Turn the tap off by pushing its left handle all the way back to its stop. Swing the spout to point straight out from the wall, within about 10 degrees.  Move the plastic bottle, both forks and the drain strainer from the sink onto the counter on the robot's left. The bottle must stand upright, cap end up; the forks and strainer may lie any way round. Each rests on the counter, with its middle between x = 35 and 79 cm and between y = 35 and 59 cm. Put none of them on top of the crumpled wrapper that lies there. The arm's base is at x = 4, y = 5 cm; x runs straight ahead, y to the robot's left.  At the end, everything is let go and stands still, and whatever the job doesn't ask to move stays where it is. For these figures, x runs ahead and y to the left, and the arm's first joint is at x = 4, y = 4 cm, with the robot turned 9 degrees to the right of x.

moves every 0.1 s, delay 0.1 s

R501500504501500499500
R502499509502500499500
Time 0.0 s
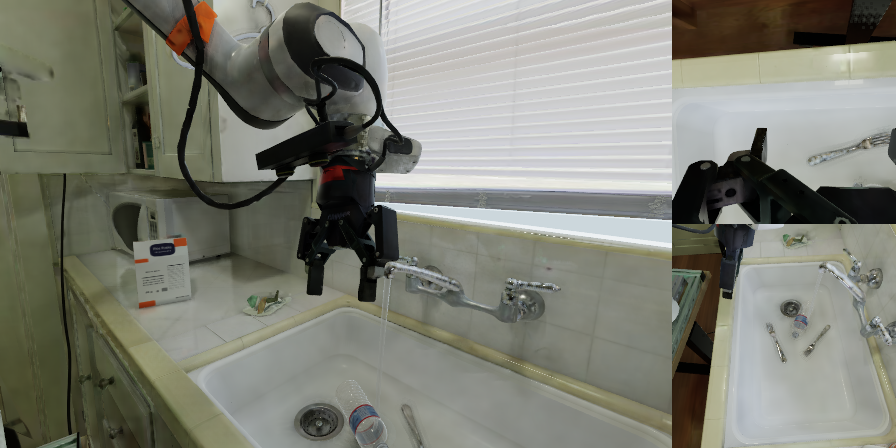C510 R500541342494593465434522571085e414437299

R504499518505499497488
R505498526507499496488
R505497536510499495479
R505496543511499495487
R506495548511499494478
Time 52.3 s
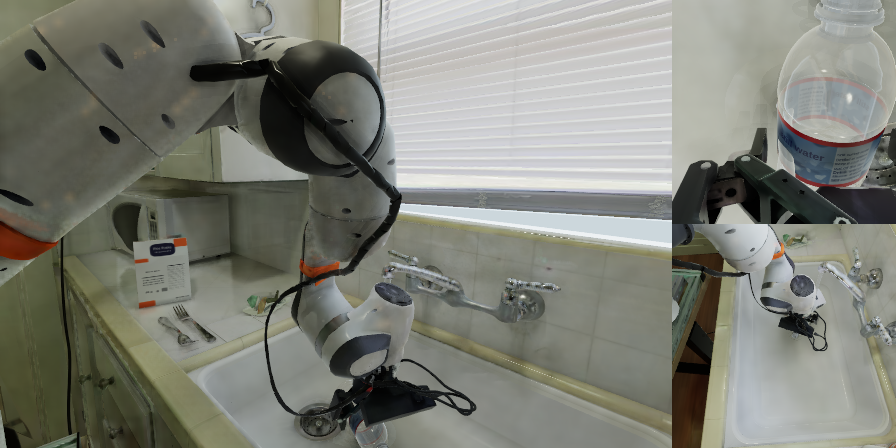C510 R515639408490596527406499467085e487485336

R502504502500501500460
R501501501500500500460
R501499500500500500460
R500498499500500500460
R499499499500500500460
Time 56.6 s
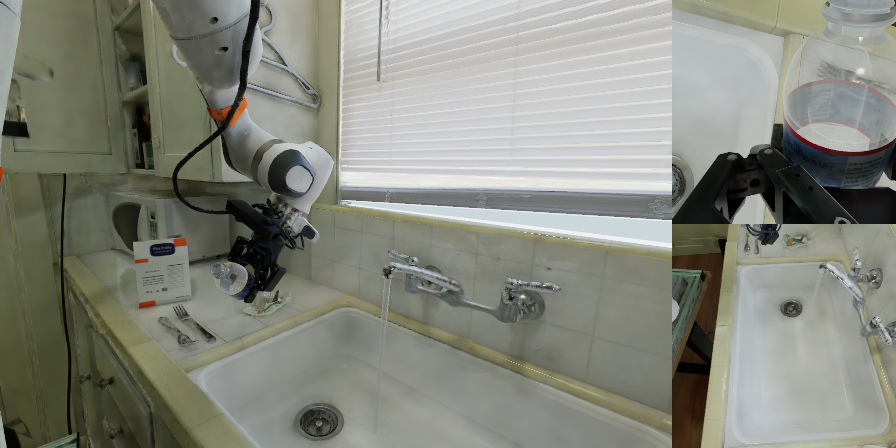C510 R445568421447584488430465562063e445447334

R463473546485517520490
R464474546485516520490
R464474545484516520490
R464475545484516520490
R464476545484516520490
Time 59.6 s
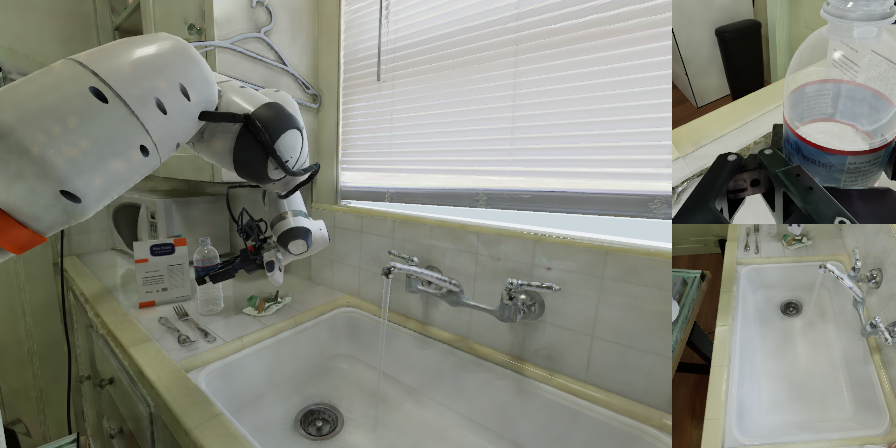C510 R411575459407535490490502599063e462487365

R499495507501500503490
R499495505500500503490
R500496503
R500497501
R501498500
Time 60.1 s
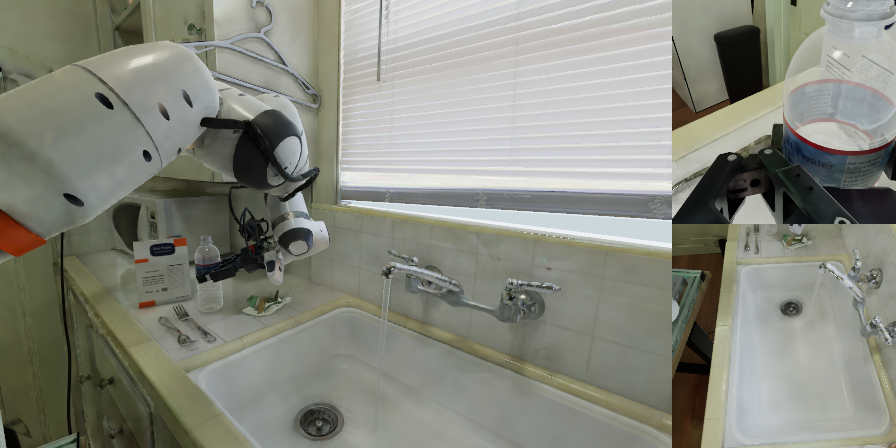C510 R410574461406532490490501599063e462488366

hold
hold
hold
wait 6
R500499498500500500522
R500499499500500500522
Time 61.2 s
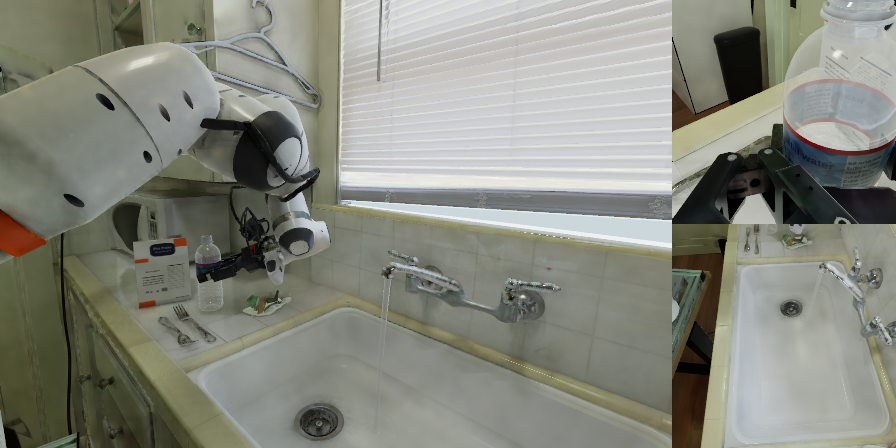C510 R411573461406532490490501599063e462489366

R500499498500500500522
R500499498500500500515
R500499499500500500507
R500499499
R504498499
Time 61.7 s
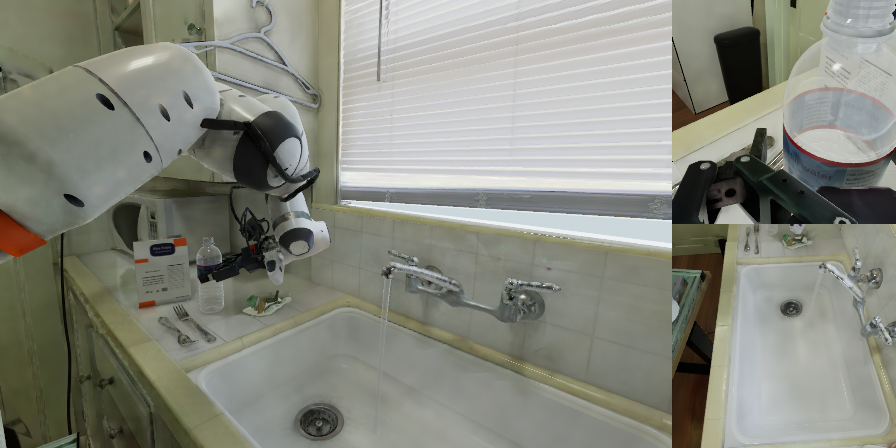C510 R411573461406532490490501599085e462489366

R508497499
R516495500
R524494502
R534494502
R540495502501499498500
R543501495504496495494
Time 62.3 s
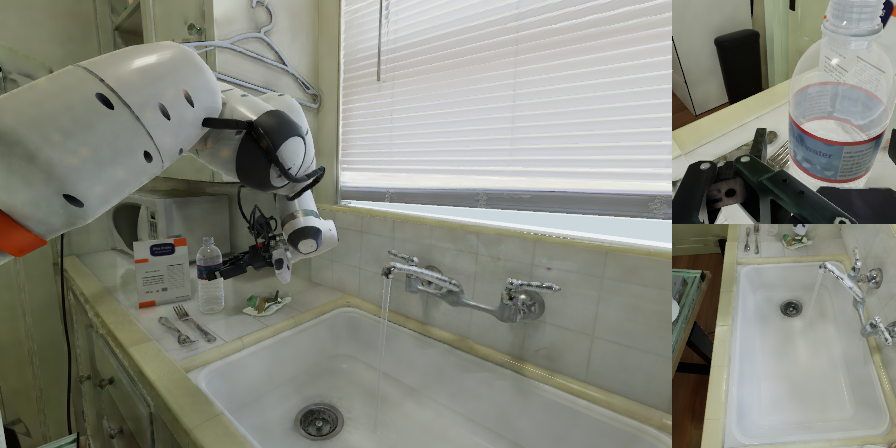C510 R418571461405531491491501600085e464489365

R544508489505493493494
R541515482508490490489
R539519478510488489494
R538520475511486489490
R538519473511486488494
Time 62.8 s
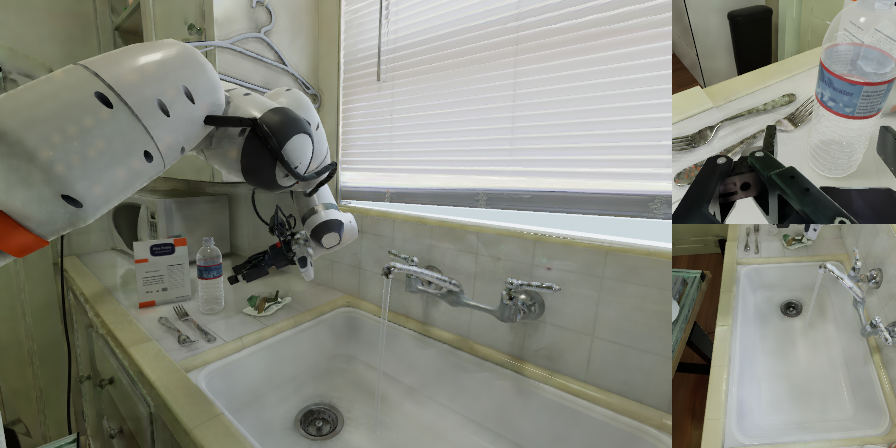C510 R433574455410541485482496598072e466489363

R538518473512485488487
R539517472512485487493
R539516471512485487487
R538516469512485487493
R538516469512484487487
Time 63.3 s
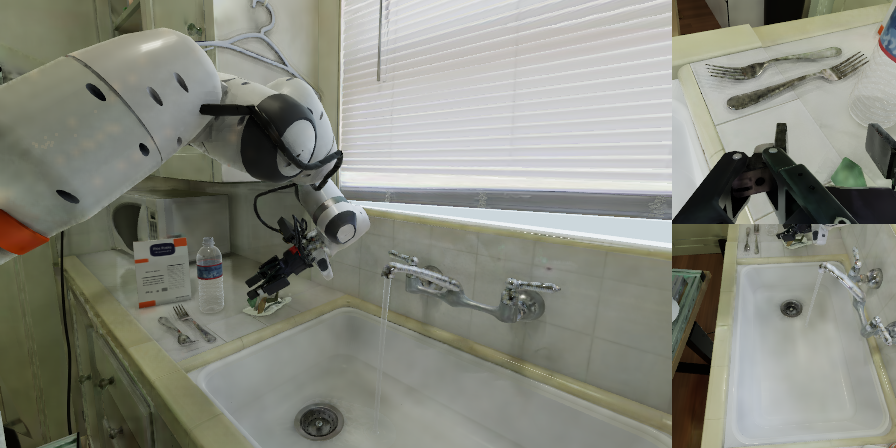C510 R446579446418554479468488594055e467486361

R538518470513484486493
R539520472514484485488
R539521473515483484493
R537524474515482483488
R535527475515481483493
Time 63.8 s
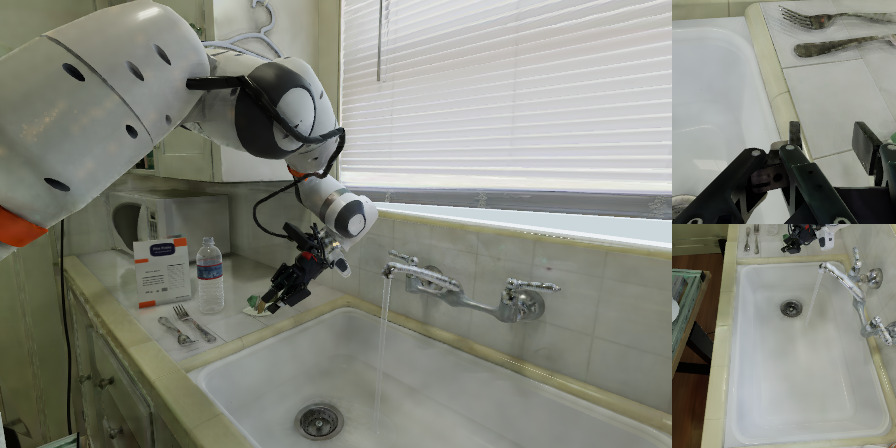C510 R462586436434570474448482584038e467479357

R532531476515481483492
R530534477515481484500
R528536477515481484500
R527537478515480484500
R525538480515480484500
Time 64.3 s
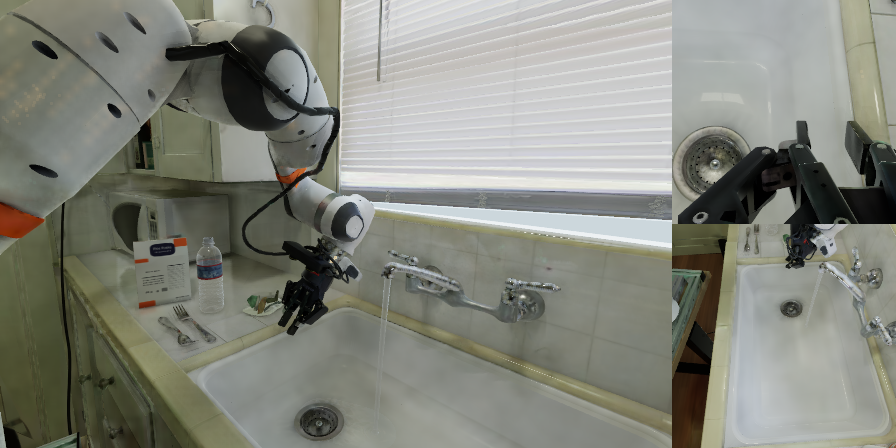C510 R474598428453585476430482570030e465473354

R523538481515480484500
R522538483515480484500
R521537484514480485500
R520537485514479485500
R519537486514479485500
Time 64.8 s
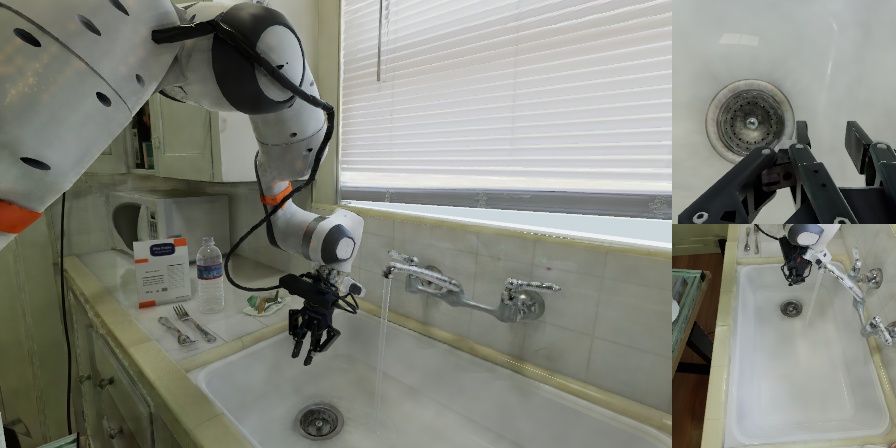C510 R482612422472594482417486555030e465470352

R517534488513480486500
R513530491512482488500
R510525496510484490500
R505517501508487493500
R503515504507487494500
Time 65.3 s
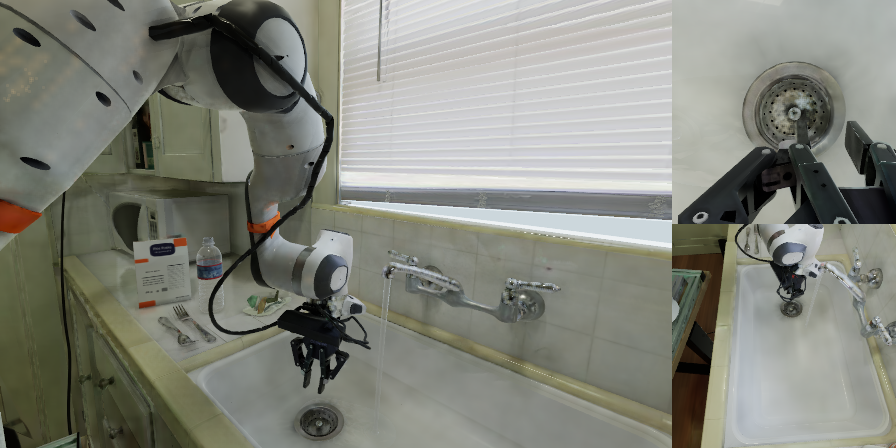C510 R490624415489599491408494539030e465471352

R502515507507488494500
R502515507506488494500
R501516507506489495500
R500515507505489496500
R500514507505490496500
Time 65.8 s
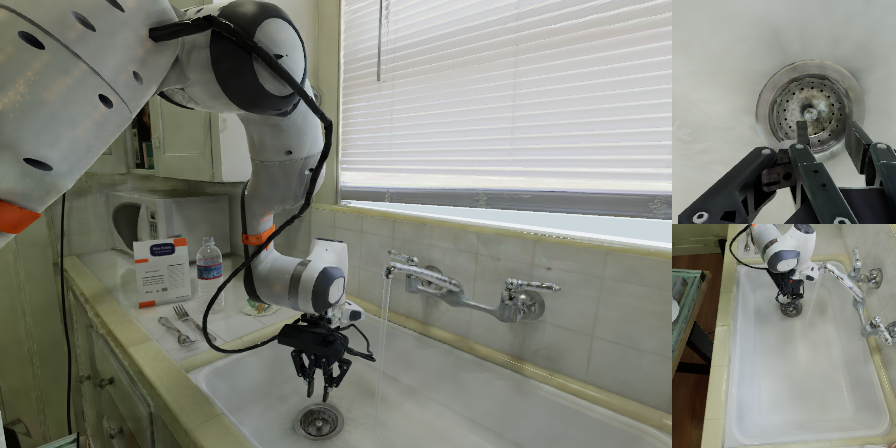C510 R492628414495600495406497534030e465471352

R500514508505490496500
R499514508505490496500
R497511509504491497500
R496509510503492498500
R495506511503492498500
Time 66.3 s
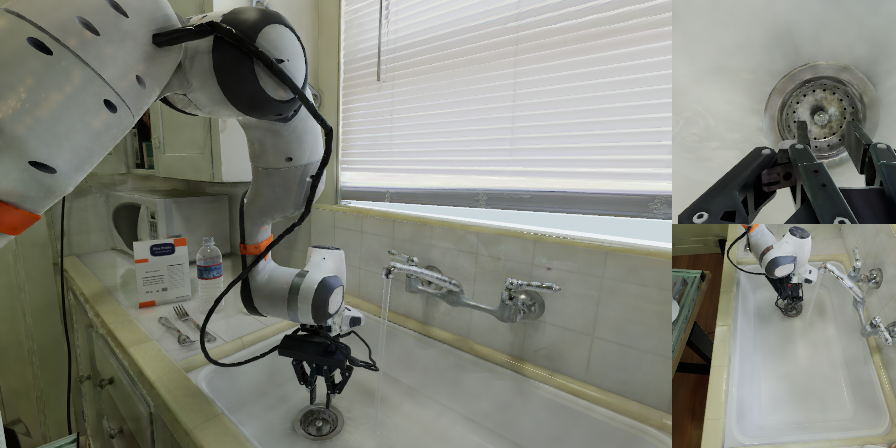C510 R493631413498600497405499531030e466473353

R496505511503492499500
R495505511503493499500
R495505510503493499500
R495505509502494499500
R496504507501496500500
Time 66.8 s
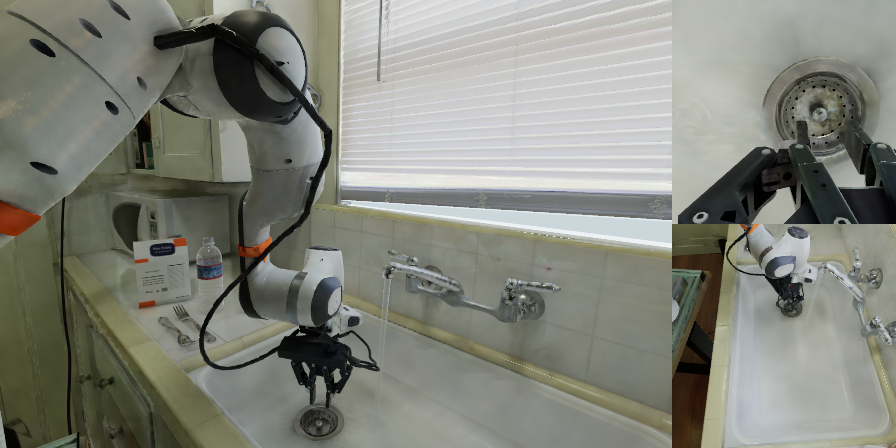C510 R493631415500600499404500526030e465473354

R498503504
R501501503
R502500503
R502499502
hold
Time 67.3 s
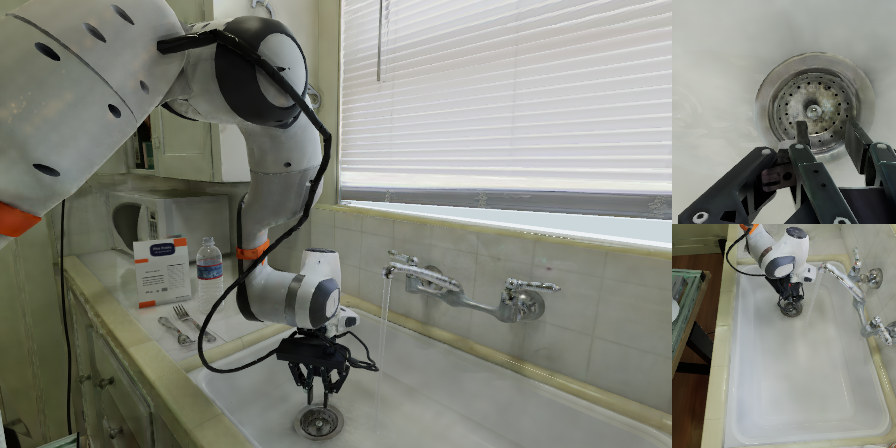C510 R492632416500600500403500524030e465474355

hold
hold
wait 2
R500511499
R500519499
R500525500
